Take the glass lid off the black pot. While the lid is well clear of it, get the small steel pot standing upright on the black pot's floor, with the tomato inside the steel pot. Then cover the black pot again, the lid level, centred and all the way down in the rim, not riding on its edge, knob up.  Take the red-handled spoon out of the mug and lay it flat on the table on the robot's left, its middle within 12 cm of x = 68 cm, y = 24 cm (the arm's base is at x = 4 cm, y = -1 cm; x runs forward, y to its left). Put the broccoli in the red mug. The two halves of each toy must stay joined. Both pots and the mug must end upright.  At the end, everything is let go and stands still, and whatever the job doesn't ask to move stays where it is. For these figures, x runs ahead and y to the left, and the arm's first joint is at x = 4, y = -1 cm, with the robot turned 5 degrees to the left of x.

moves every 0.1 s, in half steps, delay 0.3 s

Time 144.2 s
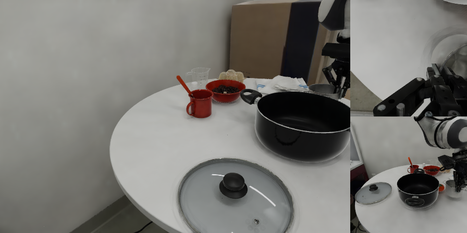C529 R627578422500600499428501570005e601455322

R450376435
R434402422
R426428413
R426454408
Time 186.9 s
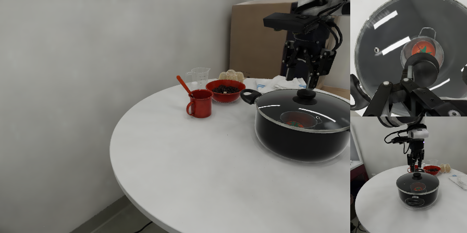C529 R575559397493600499474499596067e588433296

R424514559496510515500
R425518563498510514500
R425518563498510514500
R425518563498510514495
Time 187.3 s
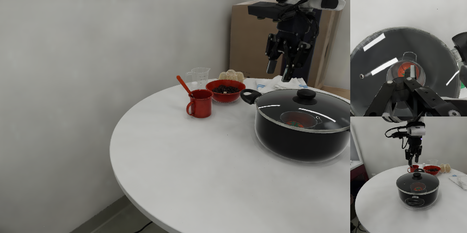C529 R560557404482598499478497598061e586436300

R423518564496512515495
R425518563496512515500
R423518564496512515500
R423518564498514514500
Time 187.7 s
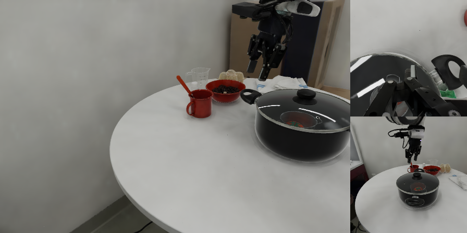C529 R548558412473596499482496598056e582441306

R422518563498514514500
R420518564496516515495
R419518562496516515495
R420520564496516515500
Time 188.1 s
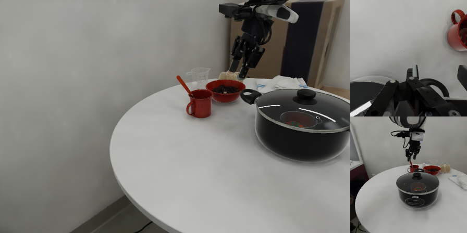C529 R537559419465594500486494599056e580447312

R420520564495516514500
R422520563495516514500
R427520559495516514500
R443520550496514511500
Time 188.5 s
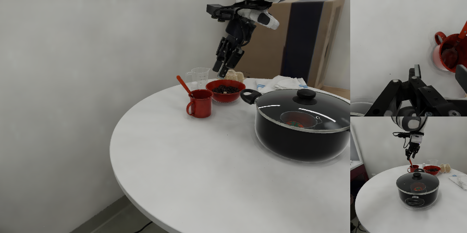C529 R525560426456590501491494599050e578454318

R452518543496512508500
R460516537495512506500
R464514532495510504500
R469514528495510504500
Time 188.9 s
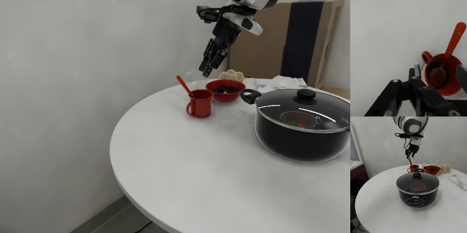C529 R515561433449586503495494600050e576462323

R472514523495510504500
R475514521495510504500
R479514518496510501500
R480514517496508501500
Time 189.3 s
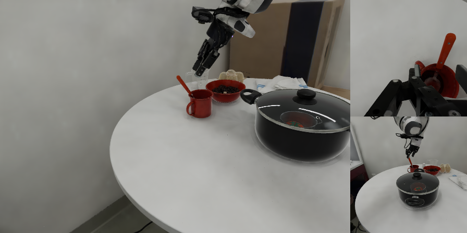C529 R510561437446584503497494600050e575467325

R479514515496508501500
R482514513496508501500
R489516508496508498500
R492514506496508498500
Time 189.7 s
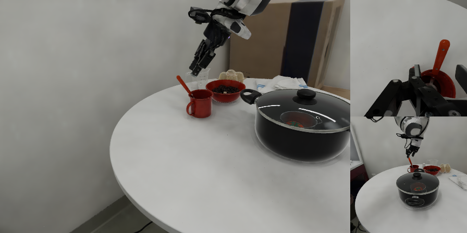C529 R508561438445583503498494600050e575469326

R495514504496508498500
R494512502496508498500
R496512501495508496500
R497512502498506497500
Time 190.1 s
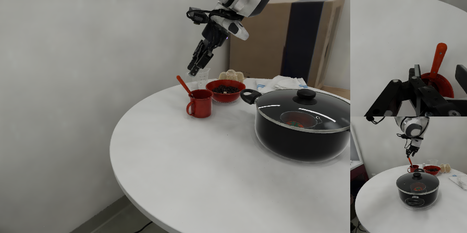C529 R507561439444583504498494600050e574471327

R498510501
R498508501
hold
hold
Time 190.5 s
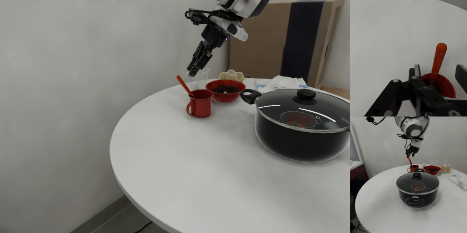C529 R507563439444583503501497600050e574471327

R504500502
R505500504
R507500502
R506500501
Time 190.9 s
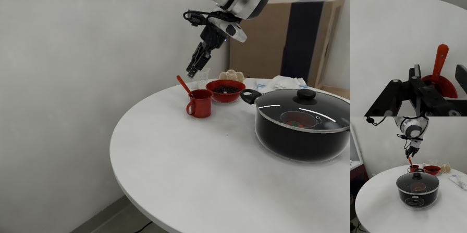C529 R506563439445583504501497600050e574472327

hold
hold
hold
hold
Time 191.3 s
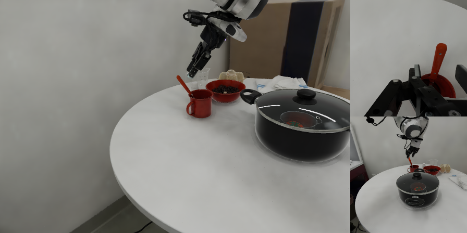C529 R507563440445584504502496600050e574472327

R492506503503506500500
R485512506504514499500
R476524508506516501500
R472532506506516501500
R475532503504512502500
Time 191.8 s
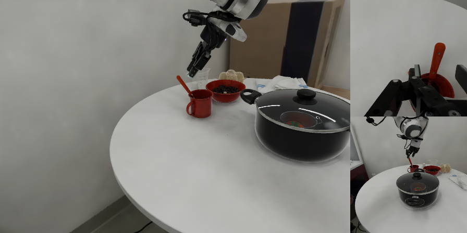C529 R506563441446584507504494600050e573472327

R482530503501508504500
R487524502499506506500
R489520506499504506500
R488516507499504506500
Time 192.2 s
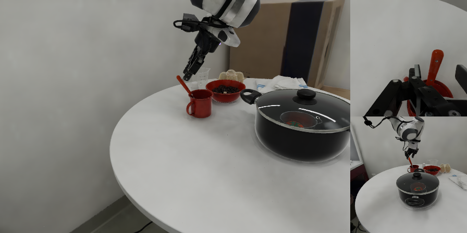C529 R502567442448584513510491599050e570473327

R483514508
R479514508
R480514510
R484510509
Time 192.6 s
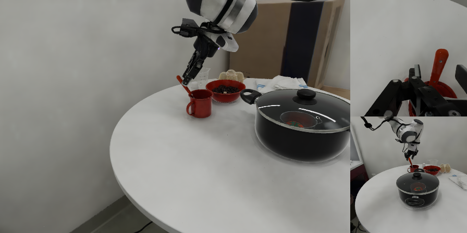C529 R502570442448585513511491599050e569475327

R489506508
R490502507
R490500507
R492500506
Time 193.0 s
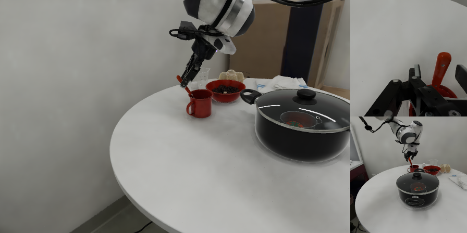C529 R500572442448584513511491599050e569476327

R494502505
R495502504
hold
hold
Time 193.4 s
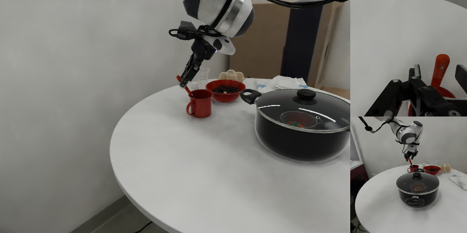C529 R500572442447584513512492599050e569477327

hold
hold
hold
hold
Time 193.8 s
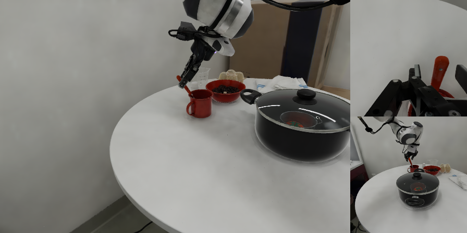C529 R499572443446583514513492599050e569478328

R502500499500498500460
R502500499500498500460
R502500499500498500460
R502500499500498500462
R500500497500498500471
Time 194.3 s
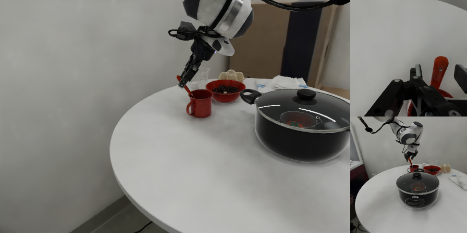C529 R499572443446583514512492599034e569478328

R500500497500498500480
R500500497500500500485
R500500497498500501485
R500500497498500501485
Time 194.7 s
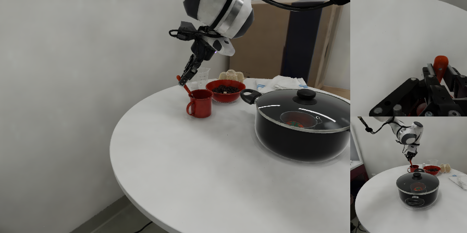C529 R499572443446583514512491599016e569478328

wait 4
R492470496
R482440496
R472400496499500498490
R465366496499500496490
R468388464502496483490
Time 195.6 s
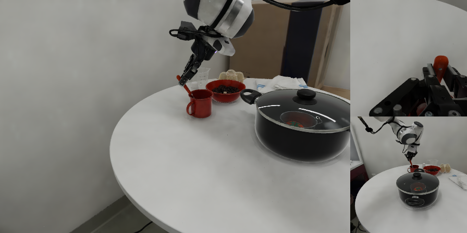C529 R499571443445583513511492599016e569477327

R475426436507494470490
R484468425508494467490
R490502410507494462490
R499516408509494461490
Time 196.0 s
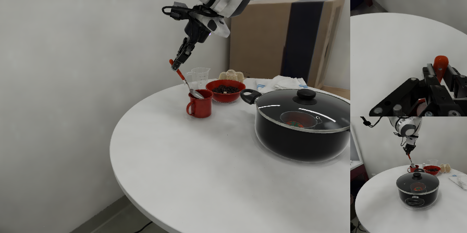C529 R492554441446583513506489599016e567472324

R507518415511494464490
R506518414513494463490
R506516411514494465490
R507512415514494465490
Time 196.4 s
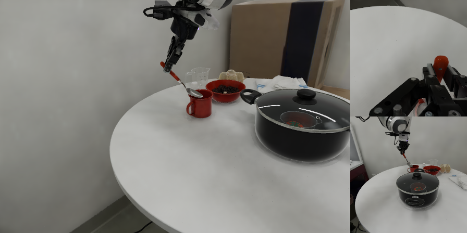C529 R487557429459591511496486599016e561465317

R504514415515494466490
R504516415517492465490
R504514422516494468490
R503518423516492468490
